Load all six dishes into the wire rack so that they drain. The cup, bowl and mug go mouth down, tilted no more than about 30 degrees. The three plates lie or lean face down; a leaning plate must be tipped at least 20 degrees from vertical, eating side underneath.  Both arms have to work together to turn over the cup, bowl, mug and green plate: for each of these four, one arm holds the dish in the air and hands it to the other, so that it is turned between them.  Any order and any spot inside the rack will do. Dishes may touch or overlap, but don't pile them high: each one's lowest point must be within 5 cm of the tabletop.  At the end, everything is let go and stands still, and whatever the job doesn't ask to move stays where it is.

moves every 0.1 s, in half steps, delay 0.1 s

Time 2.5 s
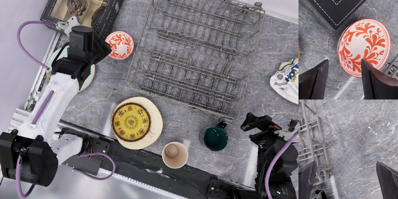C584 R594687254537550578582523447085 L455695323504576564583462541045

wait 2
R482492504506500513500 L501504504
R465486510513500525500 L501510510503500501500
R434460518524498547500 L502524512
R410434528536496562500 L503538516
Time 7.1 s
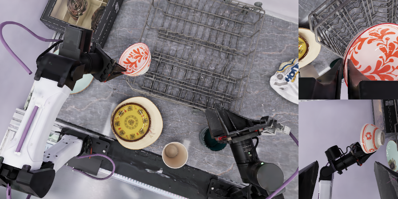C584 R542644262474506596496600493079 L479673295547585523556451567005

L658380400409516430496
L654380399407518432496
L635386406412520441496
L618392412419520447496
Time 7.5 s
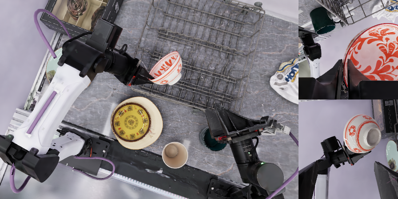C584 R542644262474506596496600493079 L503663284568572490549465580005

L587400433437518456496
L563408449451514462496
L535422467466510469496
L517432475476508474496
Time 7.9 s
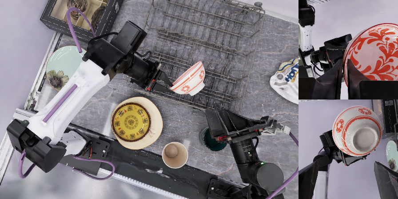C584 R542644262474506596496600493079 L516657276575558468550481584005

L508440480484508478496
L504444482489508479496
L504448482489510480496
L504450482489510480496
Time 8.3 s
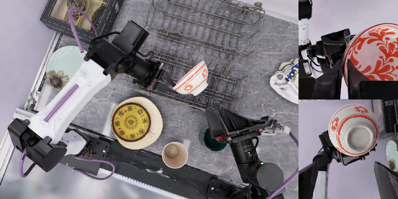C584 R542644262474506596496600493079 L518655275576555467549483585005

L502454482489508480496
L499466479489508485496
L496478482490506489496
L495484485494504494496
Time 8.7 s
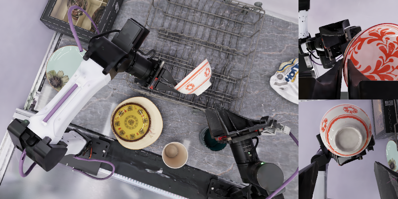C584 R542644262474506596496600493079 L519651275579550464550482585005

L496490489496504495496
L496494493
L497498497
hold
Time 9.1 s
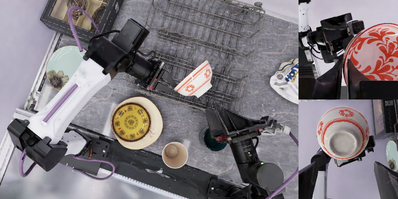C584 R542644262474506596496600493079 L518649273579546461551484584005

hold
hold
hold
R493494504504496501500
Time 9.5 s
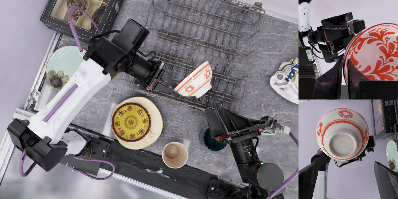C584 R542644262474506596496600493079 L518649273579546461552483584005

R487488511506492500500
R481486525508488499500
R481480536510486499500
R485472530512488498500
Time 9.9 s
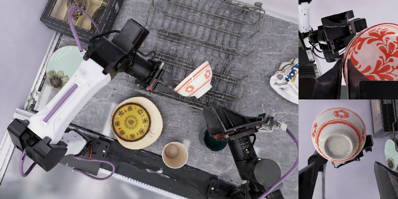C584 R540646264471508596497600491079 L518649273579546461552483584005

R488462527515490499500
R488460521516492499500
R489464523514494497500
R493472522512496498500
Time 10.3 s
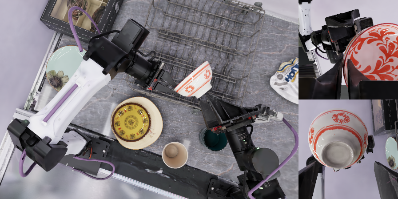C584 R538645268468507594497600491079 L518649273579546461552483584005

R497474516512496498500
R498474513512498498500
R496474514512498498500
R494474515511498496500
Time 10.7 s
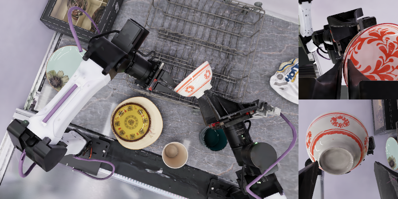C584 R537645270467507594497600491079 L518649273580546461552482584005

R494474513509498497500
R495474510509498497500
R496476506510498499500
R497478503509498497500
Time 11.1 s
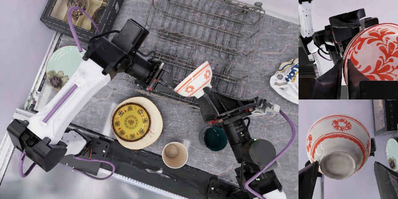C584 R536645272467507594497600491079 L518649273580546461552482584005

R499480503509498497500
R499480503509498497500
R499480503509498497500
R498482501508498499500
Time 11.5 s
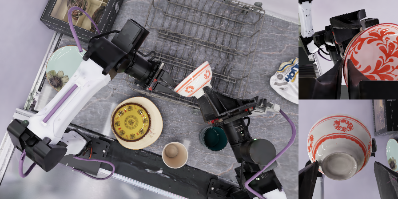C584 R536644272466506594498600492079 L518649273579546461552483584005

R498486501506498500460
R500492500504498499460
R500496500502500499460
R500498500500500500460
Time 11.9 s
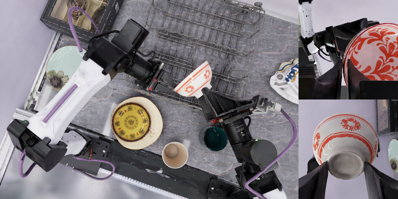C584 R536643272466504594498600495051 L518649273579546461552483584005

R500498500500500500460
R500498500500500500460
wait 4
L500500500499498503540
L500500500499498503540
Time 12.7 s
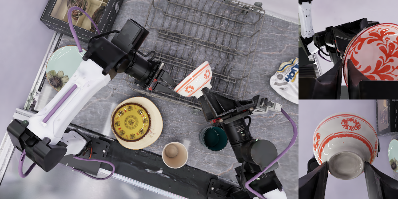C584 R536642272466504594498600495051 L518649273580546461552482584007

L500502500499498503534
R502492499 L501504502
R502486499506500504490 L501506504
R502486499506500504490 L501506502
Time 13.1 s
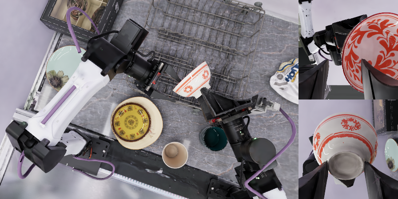C584 R536644273465506594500600493051 L518648273580546461551481584044

R502486499505500503490 L501506502
R502486499505502503490 L492508503499502503500
R502486499 L484510501
R502488499 L471510508
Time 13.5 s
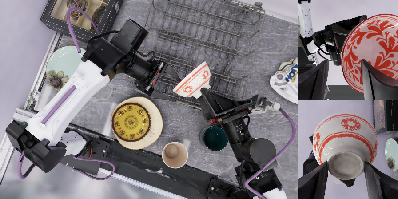C584 R535644273465506594500600494051 L518648273580546461551482584044

R502490499 L460512518
R501494497 L451510529
R501496497 L452508533
R508524491489496491490 L463504527
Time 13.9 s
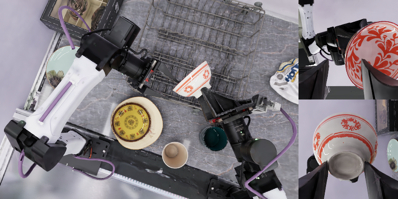C584 R535643273465504594499600495051 L513650276579548463550482584044

R514552485477494480490 L470502518497504497500
R536572482461494467490 L483498506495504497500
R551588481450494453490 L490496501494504496500
R562592490440494440490 L496494499494504496500
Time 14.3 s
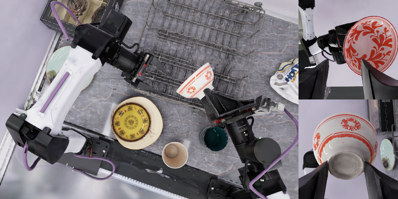C584 R539646272466513593505599489051 L509651279579549463551481584044

R565598493431492433490 L498494501494502496500
R559610501423490427490 L499494503494502496500
R554630505415488423490 L499494504494502496500
R556646502408486421490 L499494504494502496500
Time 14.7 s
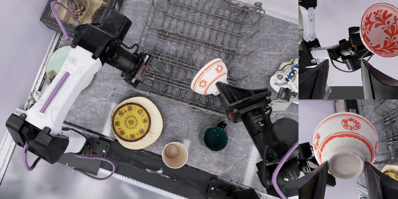C584 R549648277475539588531590469051 L509651279579549462551481584044

R562646496406484422490 L499494503
R574634494408486421490 L498494501
R579624490410484421490 L499496498
R576618493416484425490
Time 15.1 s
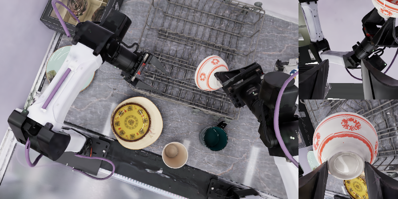C584 R554661286489572568558560445051 L508650279579546461552482584044

R574614494421484428490
R564620489429484440490
R556620483438486447490
R543622464449488460490
